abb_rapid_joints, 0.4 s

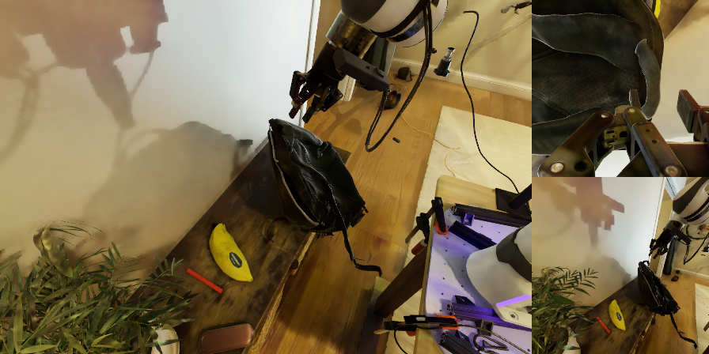R joints -16 -5 1 -136 41 139 0, 541 -74 406, 34 34 -88, 63 61 48, 39. Camera 369 430 782, 31 -58 -76, -88 -47 0
MoveAbsJ [-16.0,-4.9,0.8,-135.8,41.3,139.5,0.4], vmax, fine, tool0;
g_MoveTo 39.2;

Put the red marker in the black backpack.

MoveAbsJ [-11.7,-8.1,2.4,-141.7,24.6,144.1,20.8], vmax, fine, tool0;
g_MoveTo 39.6;
